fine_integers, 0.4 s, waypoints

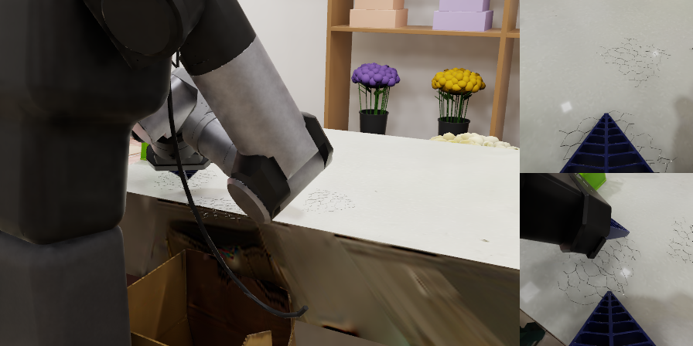R 354 111 30, 64 48 -60, 62 -79 3, 0. L 454 153 30, 68 -45 -58, -48 -87 11, 0. Camera -507 -697 400, 77 56 -30, 59 -81 0
35364,11052,2976,-24467,-8642,-12288,0,45403,15264,2992,24784,-5591,12181,0

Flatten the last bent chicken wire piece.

35833,11496,3460,-24068,-9327,-11987,0,45539,15781,3805,24470,-6336,12514,0
